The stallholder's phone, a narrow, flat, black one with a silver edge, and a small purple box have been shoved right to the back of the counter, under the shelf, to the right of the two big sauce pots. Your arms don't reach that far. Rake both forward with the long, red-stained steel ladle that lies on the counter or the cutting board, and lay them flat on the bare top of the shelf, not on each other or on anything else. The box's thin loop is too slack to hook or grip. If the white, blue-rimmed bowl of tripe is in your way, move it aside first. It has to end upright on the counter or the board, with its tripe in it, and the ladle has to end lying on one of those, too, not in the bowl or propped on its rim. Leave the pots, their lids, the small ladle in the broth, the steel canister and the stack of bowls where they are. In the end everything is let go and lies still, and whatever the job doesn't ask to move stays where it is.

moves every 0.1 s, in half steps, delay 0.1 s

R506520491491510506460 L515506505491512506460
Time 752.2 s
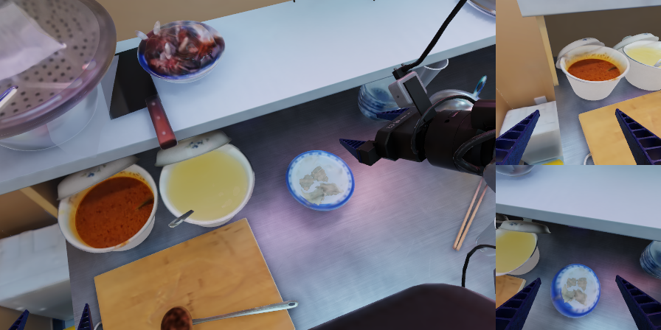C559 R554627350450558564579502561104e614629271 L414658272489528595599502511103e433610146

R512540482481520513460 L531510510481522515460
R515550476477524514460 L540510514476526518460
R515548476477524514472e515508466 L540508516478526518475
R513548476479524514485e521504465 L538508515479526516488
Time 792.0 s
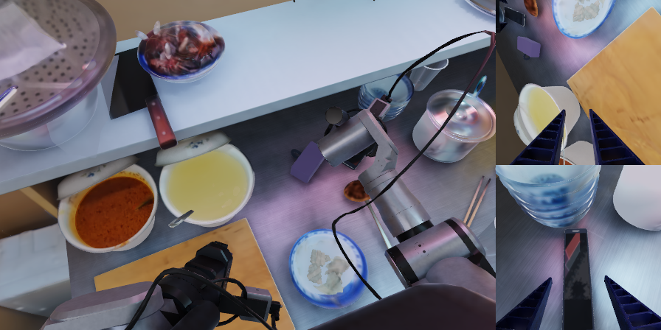C559 R582689386544571556578501438073e575631289 L491655291532581549479557420034e410595233

R508550512
R507534505
R504514503500498498460
R500504500498498498460
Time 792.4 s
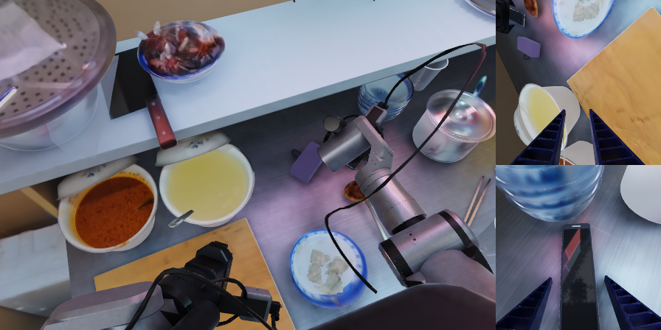C559 R584697388544571556578501438066e572629291 L491655291532581549479557420034e410595233

R498500500500500500460
R498500500500500500460
R498500500500500500460
R498500500500500500460
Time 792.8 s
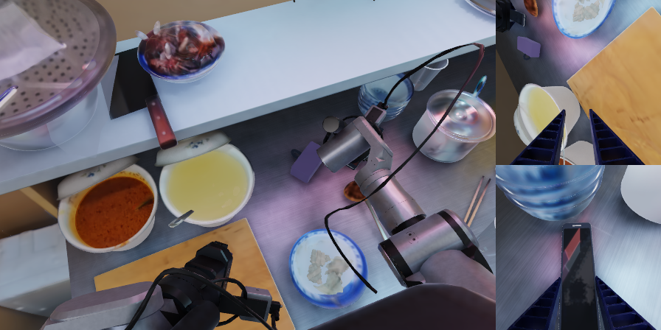C559 R584698388544571556578500438046e573629290 L491655291532581549479557420034e410595233

R505458485
R510414469
R508432489
R499476504
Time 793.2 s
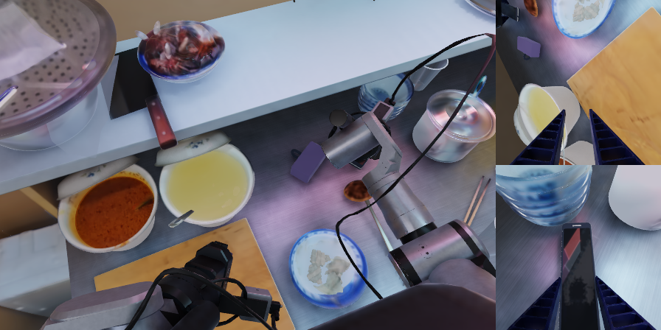C559 R585689384544571555578499438046e577632288 L491655291532581549479557420034e410595233

R502496502
R502496502
R502496502
R504498503
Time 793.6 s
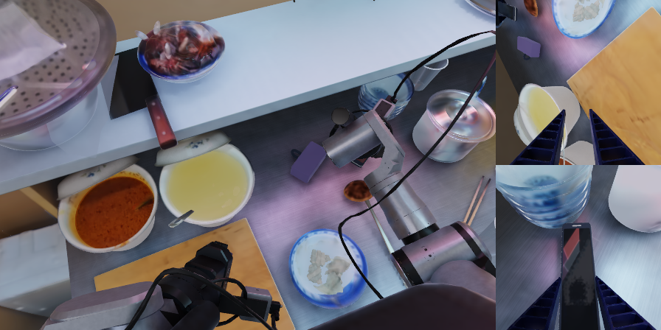C559 R585687384544571555578500438046e580633286 L491655291532581549479557420034e410595233

R504498503
R502498502
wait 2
R508480481500484500490
R514462460500468500490
R520458447500466500490
R516458448500464500490
R515452452502464500490
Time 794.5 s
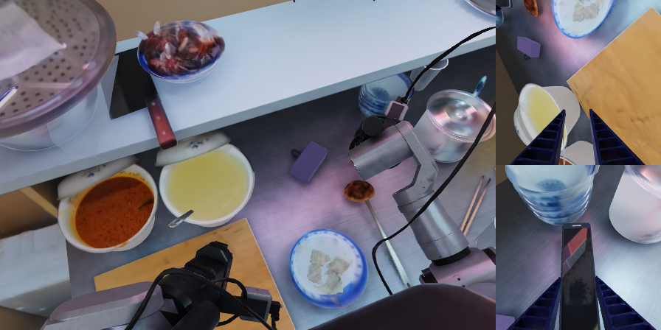C559 R588680377531571563590499457046e593637277 L491655291532581549479557420034e410595233

R516450450502464502490
R506428458500466502490
R500410467500468500490
R489394484502470500490
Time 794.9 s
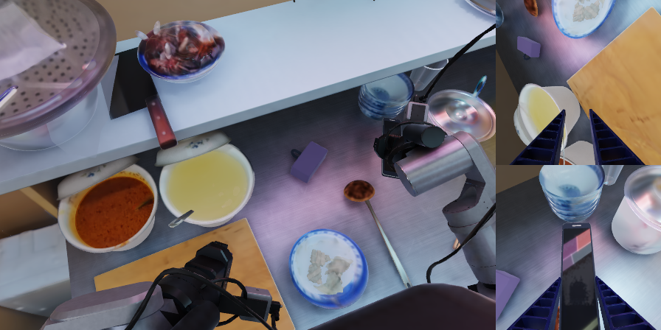C559 R590667368512571569598500482046e608635268 L491655291532581549479557420034e410595233

R488394488502474500490
R481388494502476500490
R481390494502478500490
R480390496502476500490e536426535
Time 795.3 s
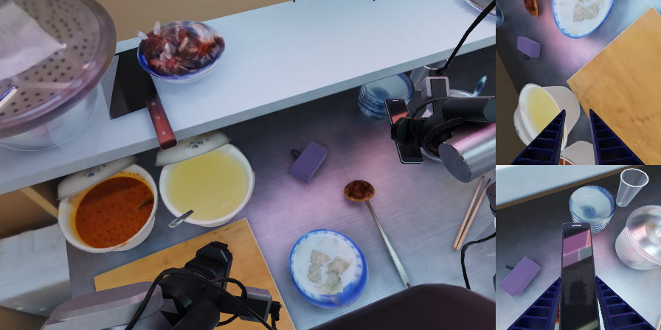C559 R587645365499571570600500502046e615626273 L491655291532581549479557420034e410595233

R482390497500476500490e543412533
R477400516500480500490
R465410532500484500490
R460452547500492502490e492434543
